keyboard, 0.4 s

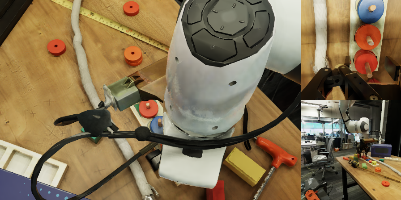R 68 528 164, 0 100 0, 86 0 51, 56. Camera 560, 2 88 47, 100 -2 0

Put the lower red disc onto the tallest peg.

> r5 w1 x1
